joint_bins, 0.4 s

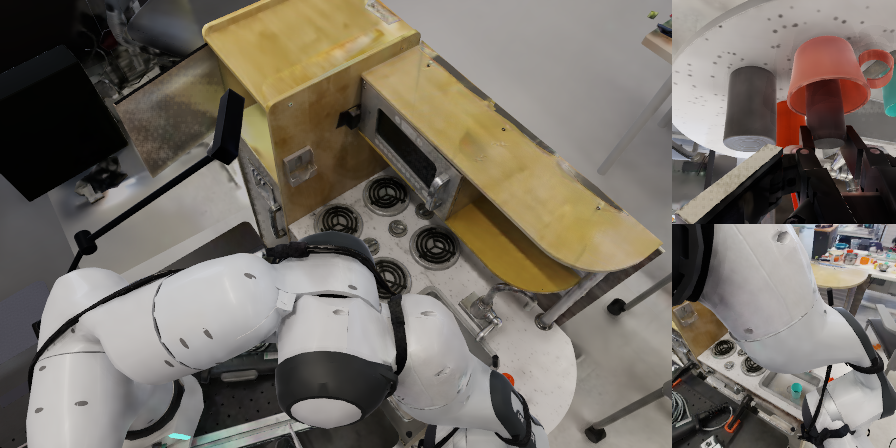R joints -24 57 -18 -105 101 129 -148, 534 -320 69, 62 30 -73, -44 90 0, 27. Camera 181 -303 1152, 27 42 -86, 84 -54 0

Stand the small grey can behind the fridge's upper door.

130 110 126 117 119 130 136 0
